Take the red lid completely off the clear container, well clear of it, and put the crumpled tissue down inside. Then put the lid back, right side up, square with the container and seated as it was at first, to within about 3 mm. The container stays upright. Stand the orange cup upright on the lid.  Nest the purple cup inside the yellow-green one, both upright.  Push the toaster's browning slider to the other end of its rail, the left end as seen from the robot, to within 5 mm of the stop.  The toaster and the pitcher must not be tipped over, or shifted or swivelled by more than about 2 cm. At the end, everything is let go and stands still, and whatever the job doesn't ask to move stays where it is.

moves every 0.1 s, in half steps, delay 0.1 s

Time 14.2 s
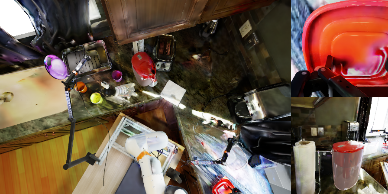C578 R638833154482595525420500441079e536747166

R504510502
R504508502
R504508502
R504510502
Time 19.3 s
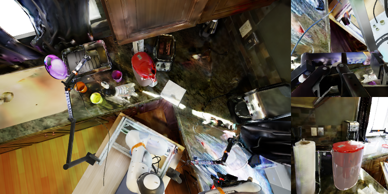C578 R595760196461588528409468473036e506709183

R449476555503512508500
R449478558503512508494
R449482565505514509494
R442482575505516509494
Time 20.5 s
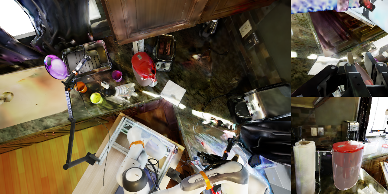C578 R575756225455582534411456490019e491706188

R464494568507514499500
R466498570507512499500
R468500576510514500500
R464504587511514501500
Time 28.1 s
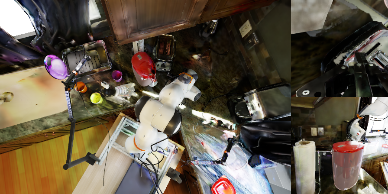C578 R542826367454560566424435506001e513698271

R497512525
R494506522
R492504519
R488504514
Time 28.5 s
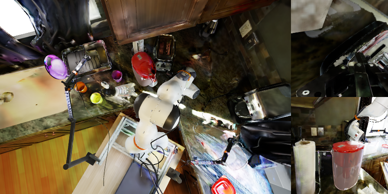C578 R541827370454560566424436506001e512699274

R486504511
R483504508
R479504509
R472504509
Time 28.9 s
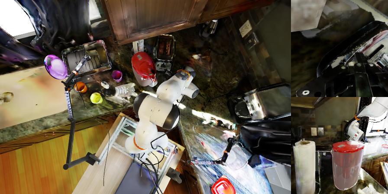C578 R540828371454560566424435505001e511699275

R467504510
R466500509
R466498509
R466494509
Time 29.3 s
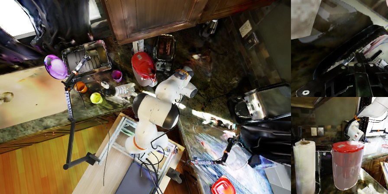C578 R536829371454560565424435506001e511699275

R468492507
R468490507
R468488507
R468486507
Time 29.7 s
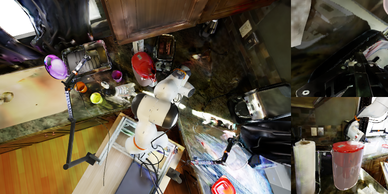C578 R533830372454561565424435506001e510699275

R466482506
R466480506
R466480506
R468478505
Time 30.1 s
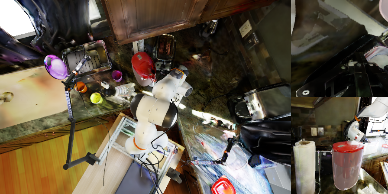C578 R529831372454561564424436507001e509699275

R468478505
R472478504
R480478503
R487476503
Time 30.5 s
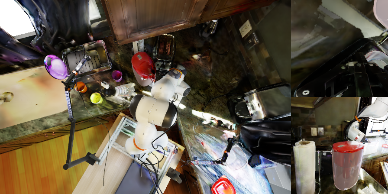C578 R527831373454561564424436507001e508699274

R490476503
R501470482
R515464463
R541446448
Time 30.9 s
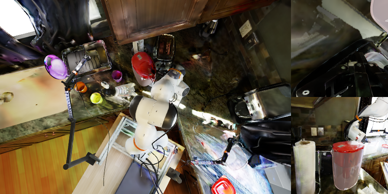C578 R526829372455562565423436507001e509697271

R568434437
R578438434
R571450435
R543476448495500504499
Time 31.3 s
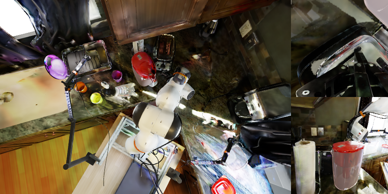C578 R535818366456559568423437505001e512694262

R521498461492500503499
R507514469490500503499
R505524474490498503499
R507524477488498501499
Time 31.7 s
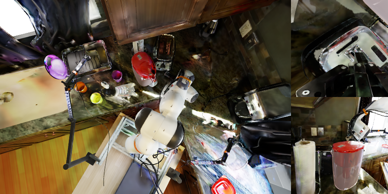C578 R537815364456557569423436504001e514692256

R508524478488498501499
R509520483491500502499
R511516489493500501499
R508512494
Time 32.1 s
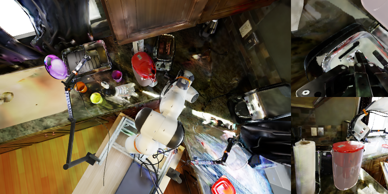C578 R537817362455560566424436506001e514692256

R504508499
R502504503
R501500504
R502498506
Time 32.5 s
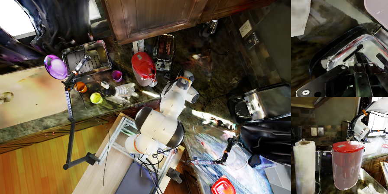C578 R538819361455561565424436507001e514693257

R502496506
R502496506
R501498504
hold
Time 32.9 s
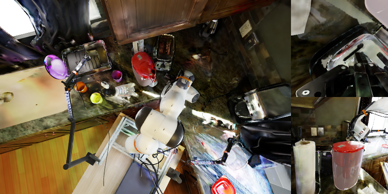C578 R538818362455561565423436507001e514693257

hold
hold
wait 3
R500484474500496500499
R499470450497490500499
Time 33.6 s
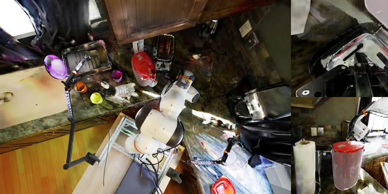C578 R538819361454561565423436506001e515692255

R497442411494482499514
R489418382496478498505
R474398363496474498507
R460388354499472498500
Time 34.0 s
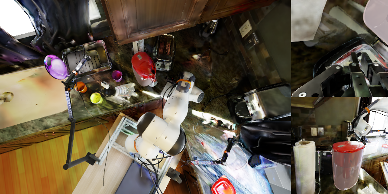C578 R540814347449568553421439502008e516691243

R456412395503482500510
R448424417504484499506
R442440426502480496500
R439446421497476492500
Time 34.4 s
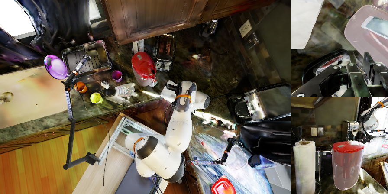C578 R537802332444569545421440494018e515692221

R451458440498482494500
R443456443498480491507
R433458440497478490507
R424456435496474488505
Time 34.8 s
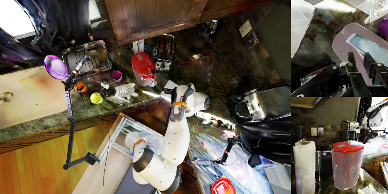C578 R531797323442573535419442488025e510694210

R438464452500480490500
R431468460501480489507
R418474463500478487507
R405476463496474485505
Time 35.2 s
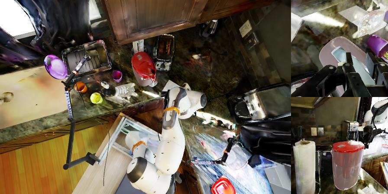C578 R522792316442577526418446480032e505697202

R397480471496472482508
R391486481498472481508
R389490488499472483505
R411494490502478486500
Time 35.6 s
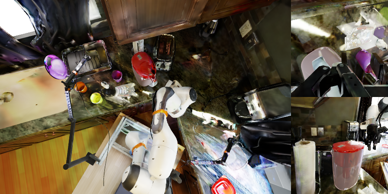C578 R508790314446583515418452470040e502699197

R412498498502480486506
R411502503502480486506e499508486
R401504509502478486505
R415504511504482489500
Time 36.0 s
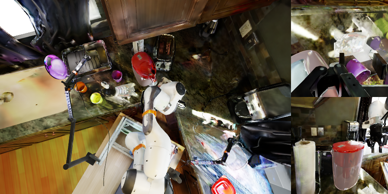C578 R497790313452588506418458462046e502700195

R411504519505482491506
R406504522505482491506
R395506528504480489506
R410504527504484492500
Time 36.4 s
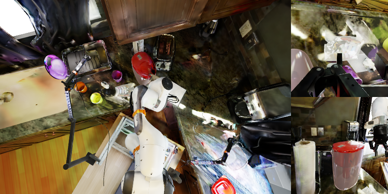C578 R485791314459591502419464454053e503699197

R408504531505482494505
R405506534505480494505
R395508538505478491500
R409506533505482494500
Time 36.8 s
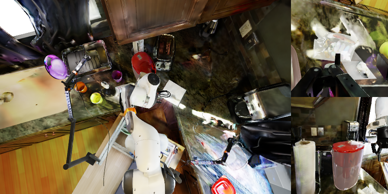C578 R474793316465594498421470446058e504697202

R406508535504480495500
R403510538505480494500
R395512541504476492500
R409512536504480495500
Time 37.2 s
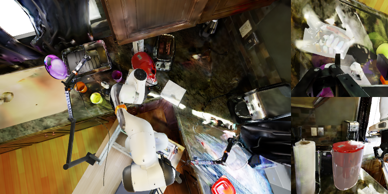C578 R463794320471596496426475438058e503694210

R410516537505480494507
R411520542507478492507
R403522545507474489505
R418518538505478491500
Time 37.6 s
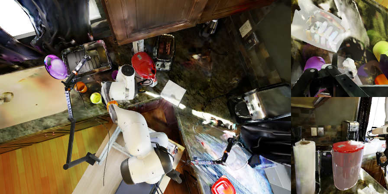C578 R452797324477597495432480430065e501691220

R418522544507478492500
R417528549507476492500
R409532556508474491500
R419528545508480494500
